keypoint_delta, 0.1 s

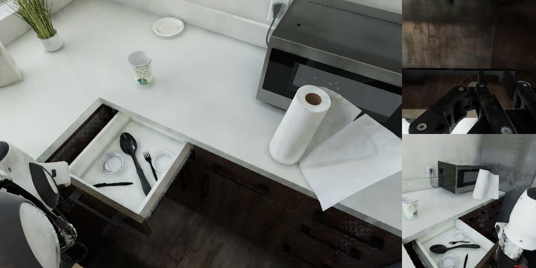R -415 811 315, 0 100 8, -90 -3 43, 27. Camera 799, 0 81 58, 100 0 0

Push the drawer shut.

R498557478513499496507502504
